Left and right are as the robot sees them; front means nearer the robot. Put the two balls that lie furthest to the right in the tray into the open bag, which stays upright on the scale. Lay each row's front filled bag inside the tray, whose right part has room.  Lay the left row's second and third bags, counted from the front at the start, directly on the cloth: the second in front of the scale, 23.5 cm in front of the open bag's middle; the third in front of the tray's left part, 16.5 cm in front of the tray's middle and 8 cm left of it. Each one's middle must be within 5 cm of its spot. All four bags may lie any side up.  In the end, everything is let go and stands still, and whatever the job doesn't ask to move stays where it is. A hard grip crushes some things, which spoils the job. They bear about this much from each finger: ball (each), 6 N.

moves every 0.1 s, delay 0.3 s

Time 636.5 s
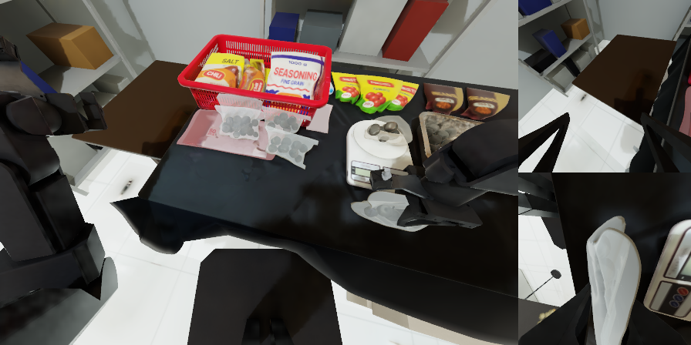C559 R570585272495598483521518596029e640507255 L399560322462554575592518533099e405594235

R503507505
R503505504
R503502505
R502501505
R502501505
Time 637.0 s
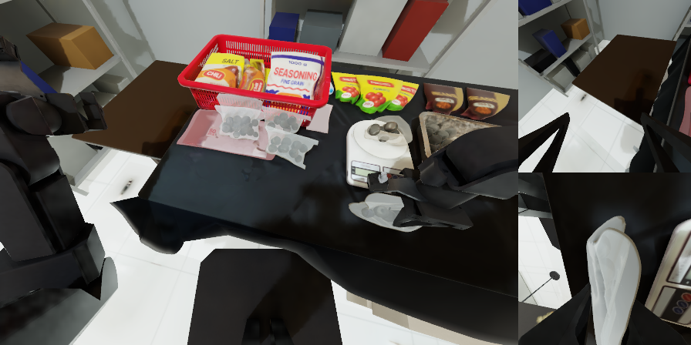C559 R571588272495599484522517596029e640508255 L399560322462554575592518533099e405594235

R502501505
R502501505
R502500504
R502500504
R502500504
R502500504500501499540
R502501504500501499540
R501501504501501500538
R498499499500499500518
R498499498
R498499498
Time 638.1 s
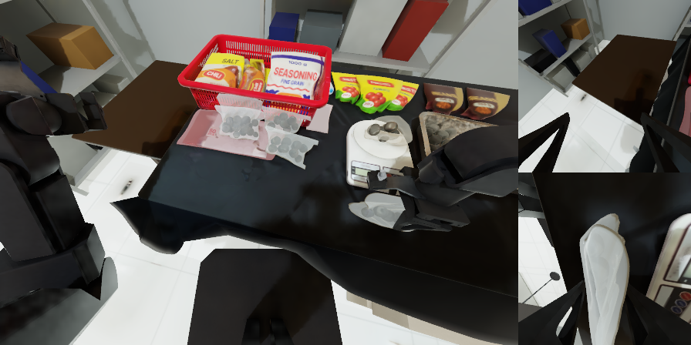C559 R572588274495599484524517596066e640508255 L399560322462554575592518533099e405594235

R499500498
hold
R500478502
R501457506
R496446519505500501500
R492448520506502501500
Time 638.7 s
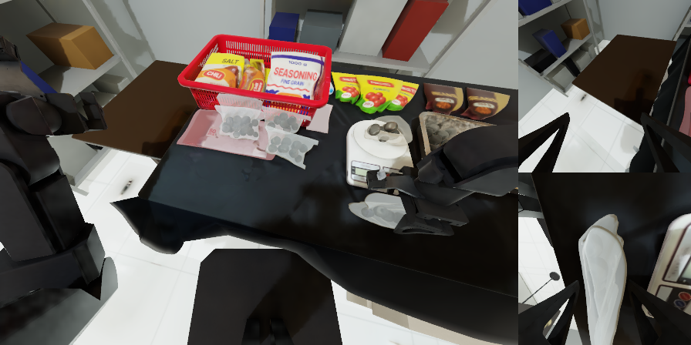C559 R572588273496598482524519595069e640508255 L399560322462554575592518533099e405594235

R482469521508501500526
R472486523509500499526
R468495519506498498516
R468497518506498498500e472479543
R469499519507499499500e469478541
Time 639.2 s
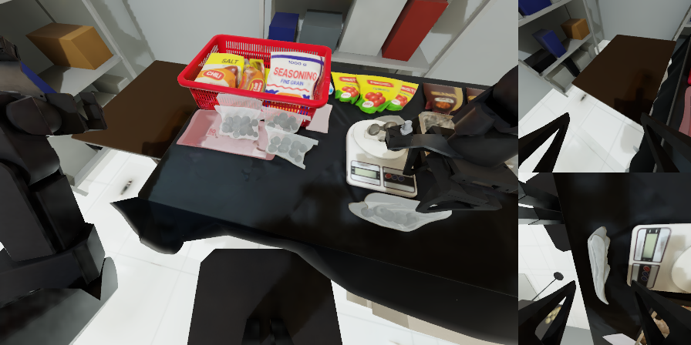C559 R566568282497599487528513595092e637499257 L400560322462554575593518533099e405594235

R472498519507498497500
R471501518506499497500
R469502521506500498500
R469502520505500499500
R470503523506501499500e463491530
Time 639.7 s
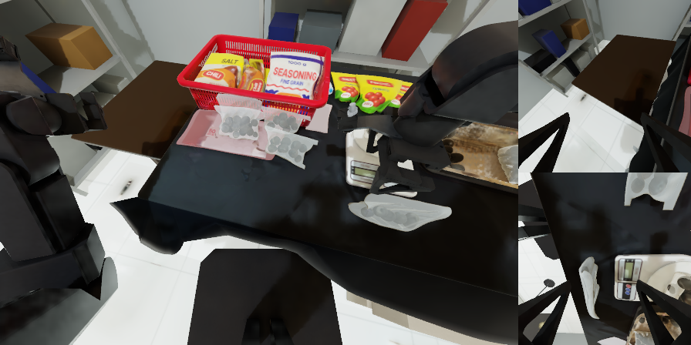C559 R551567292500600499528501596094e623492278 L399560322462554575592518533099e405594235

R469505524506502499500e461492529
R471505524506501497500
R471506524506501498500
R470506525505502499500
R471508521504502499500
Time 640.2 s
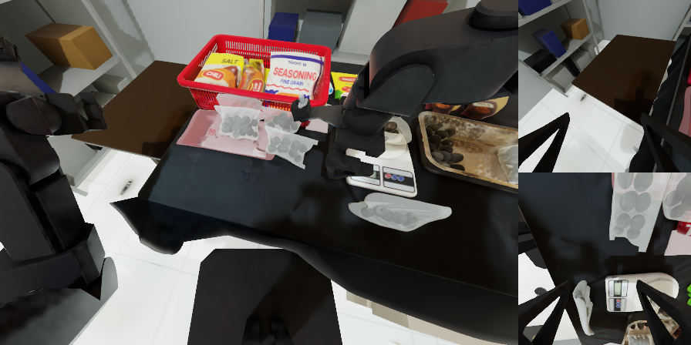C559 R535569301502600508529491595094e606489293 L399560322462554575592518533099e405594235

R481506515503502500500
R485505513503501500500
R487505513e482499507
R484506512502501499500e479499508
R489504510
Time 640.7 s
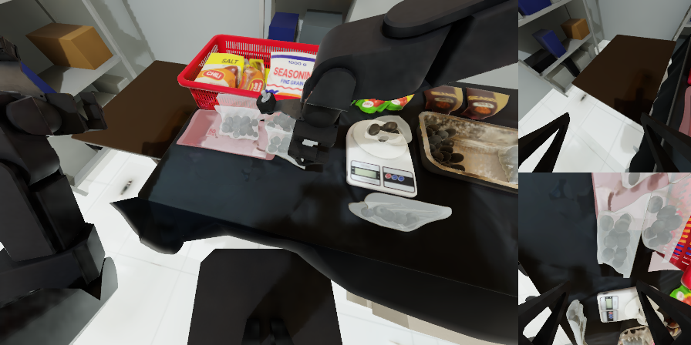C559 R525571309505599515530484594094e591488301 L399560322462554575592518533099e405594235

R491503510502501500500
R494503509
R494504507501501500500
R493504506
R492504507501501499500
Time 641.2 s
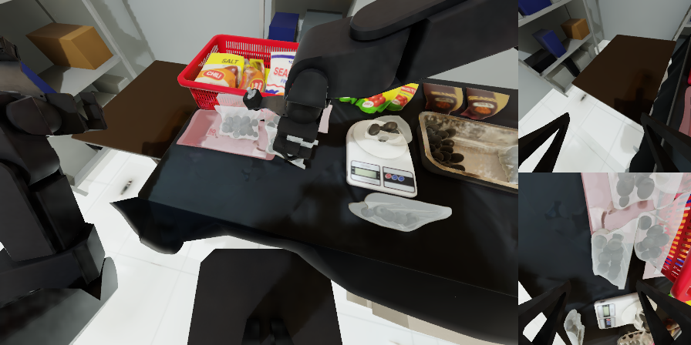C559 R519572313505598518531481593094e585488304 L399560322462554575592518533099e405594235

R493504507
R496503504
R499502503
R500502502
R500502502
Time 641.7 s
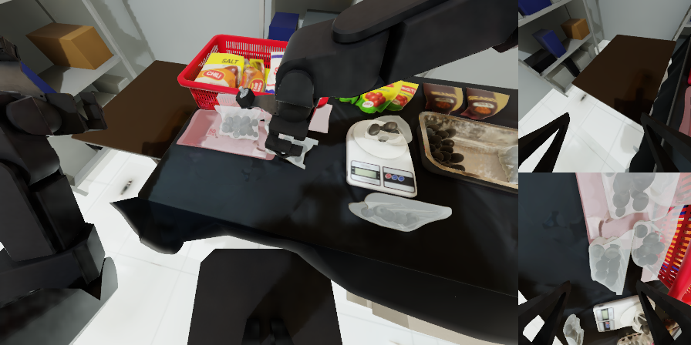C559 R516573315506598520531480593094e582488305 L399560322462554575592518533099e405594235

R500502502
R500502502
R500502502
R500501502
hold
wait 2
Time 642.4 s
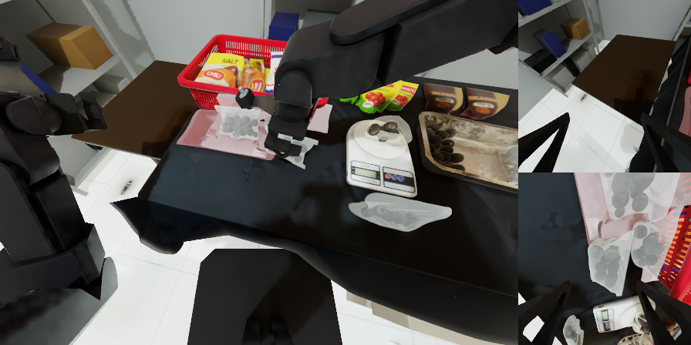C559 R516573316506598519531480593094e581489305 L399560322462554575592518533099e405594235

hold
R504509504501501500500
R507517507501502500500
R508525504
R505525503
R503516502e504517504
R502513498498501500500e506518503
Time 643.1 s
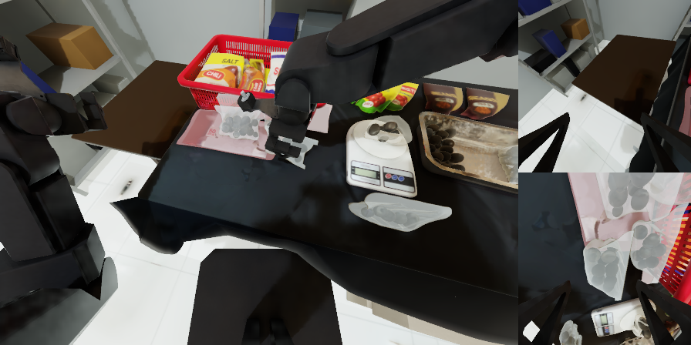C559 R517578317506598520532479592094e581492307 L399560322462554575592518533099e405594235

R499512494496501502500
R499510496497501502500
R500506497496501502500
R500505494495501502500
R500504494495502502500
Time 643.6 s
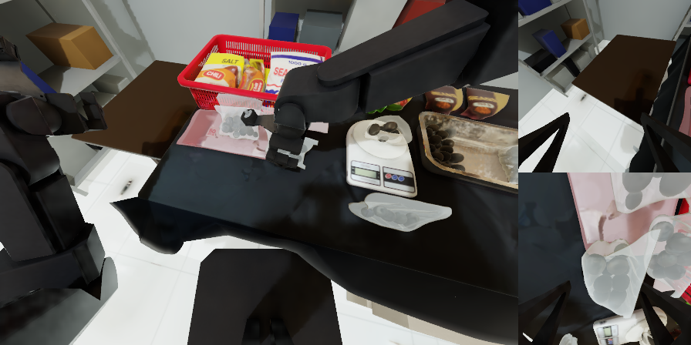C559 R517586316506598517533481593094e581500309 L399560322462554575592518533099e405594235

R500504494495501502500
R500504494496501502500
R501503496497502502500
R502502497497501501460e507507499
R502501499498501501460
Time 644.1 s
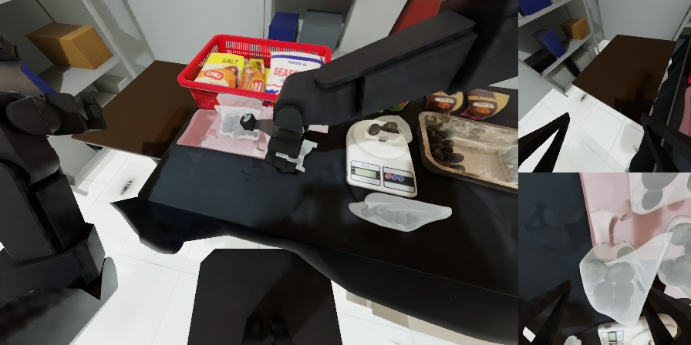C559 R516588314504599511532488594094e582502309 L399560322462554575592518533099e405594235

R502500500499501501460
R502500501500501500460
R502500501500501500460
R502500500500501501460
R502500500500501501460
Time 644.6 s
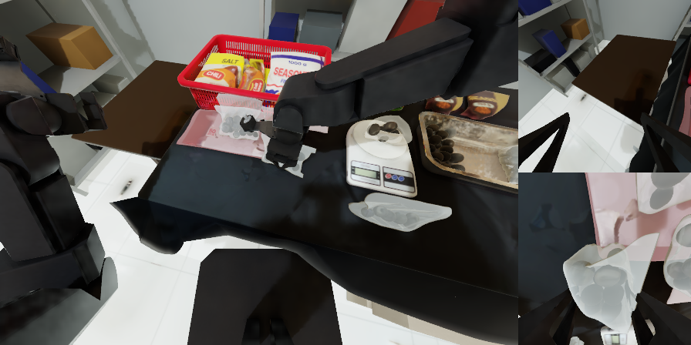C559 R516589313503600508533491594061e583504309 L399560322462554575592518533099e405594235

R502500500
hold
hold
hold
R498486494
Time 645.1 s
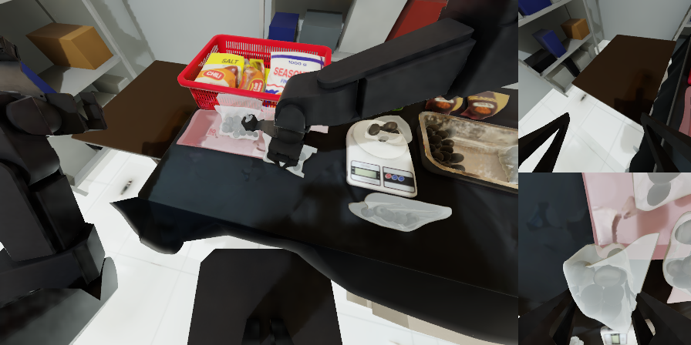C559 R516589313503600508534492594061e584503308 L399560322462554575592518533099e405594235

R496473489
R499463485
R504458488502499501490
R518467491502506501490
R529478491502511501490e526477483
R530485491500510500490e525480483
R532487494502509499490
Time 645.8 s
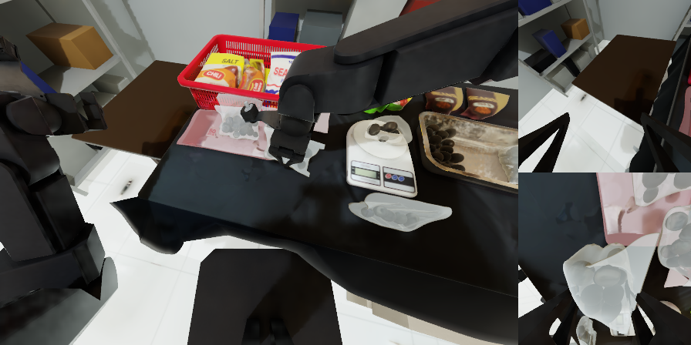C559 R517577308503600507538493592061e588498306 L399560322462554575592518533099e405594235

R534491494501511500490
R537492492500511500490
R537491494500511500490
R536491494501510499490e529488474
R536492495501511499490e529489472
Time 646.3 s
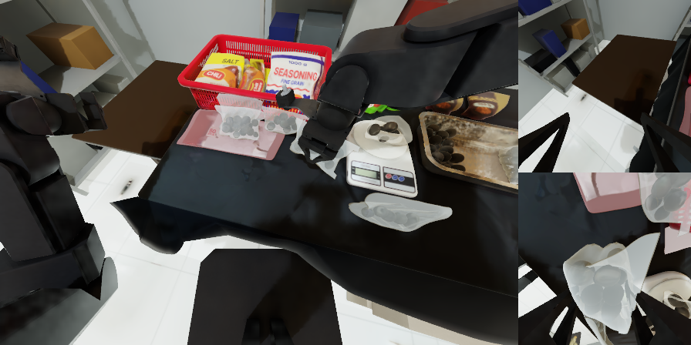C559 R533572305503600506556493582061e601493297 L399560322462554575592518533099e405594235

R536492495501511499490
R537493495500512500490
R537493495501511500490
R536493497501511500490
R536493497501512500490
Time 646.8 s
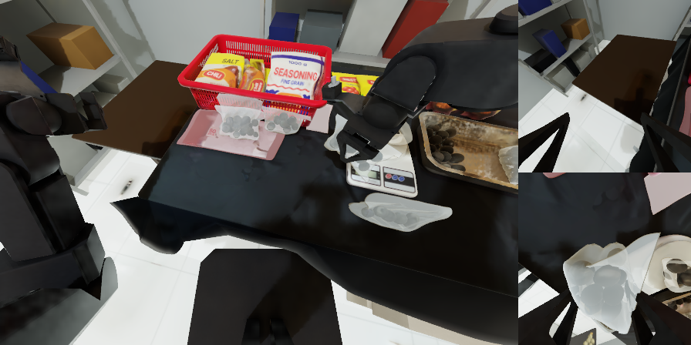C559 R551570304505600505572493569061e617491285 L399560322462554575592518533099e405594235

R535493499502512500490
R536494501502512500490
R536495501501512500490
R537495503501513500490
R539495506502513499490
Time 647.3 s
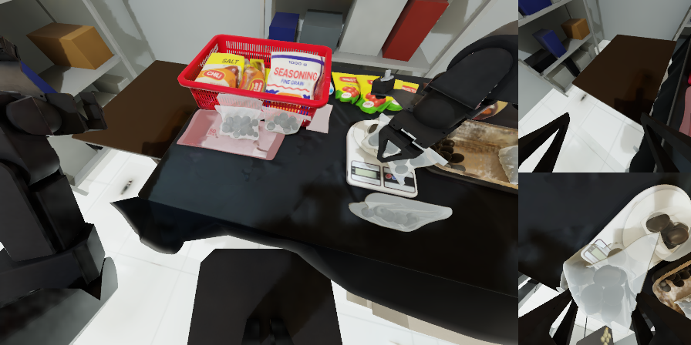C559 R569568301506600504585493552061e630493268 L399560322462554575592518533099e405594235

R539495507502513499490e517513466
R538495506502513500490e516515467
R537497507502512501490
R539499505501511500490
R539498507501511500490
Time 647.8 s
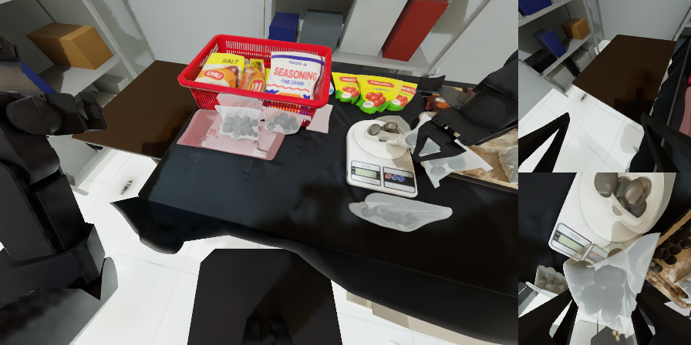C559 R587567301508600502593492535061e639497252 L399560322462554575592518533099e405594235

R540499506501512500490
R540497509502512500490
R540497508502512500490
R540498509502511500490
R541498509501511500490
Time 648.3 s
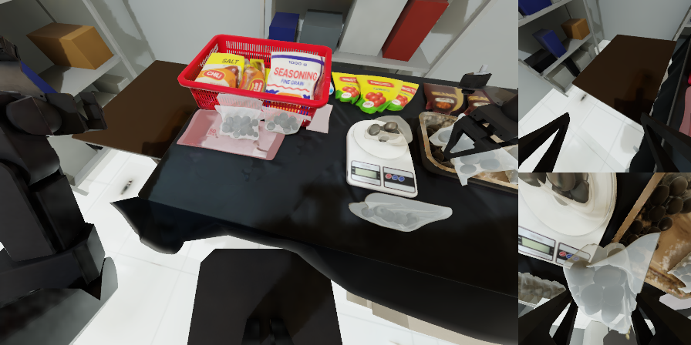C559 R605568301507600501598493519061e644502238 L399560322462554575592518533099e405594235

R541498509501512499490
R541498510502512499490
R540498509502511500490
R541499509502511500490
R541499509501512500490
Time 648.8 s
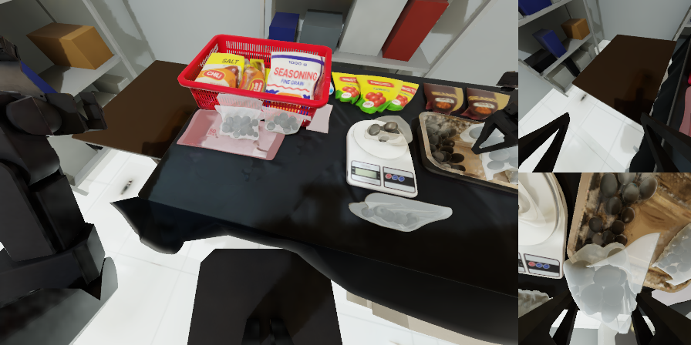C559 R623569304508600500600492502061e645505232 L399560322462554575592518533099e405594235

R541500509501512500490
R540500509501511500490
R540501508501511500490
R540502509501511500490
R539502509500511500490
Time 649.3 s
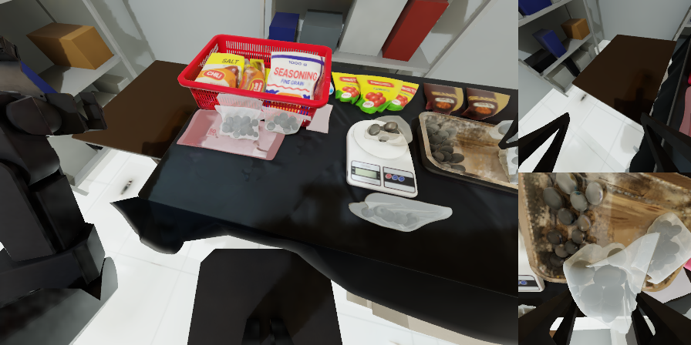C559 R641570306508600499599492486061e645505230 L399560322462554575592518533099e405594235

R535511509499510499490
R530516510500509499490e498502519
R520514506499506499490e498504515
R511515506500503500490
R506519504
